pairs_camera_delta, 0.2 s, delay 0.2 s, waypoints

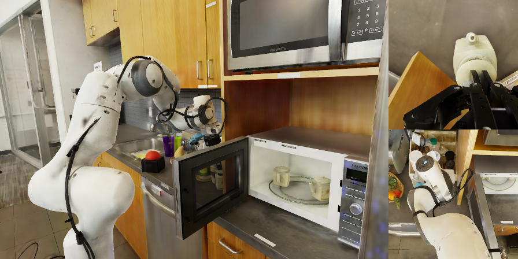R 121 177 1163, 27 95 14, 11 -17 98, 9. Camera 504, -4 -98 -19

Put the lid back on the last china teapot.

position x=+0 y=+13 z=+6 rotation rx=+1.0 ry=+0.5 rz=-0.5 grip=-9
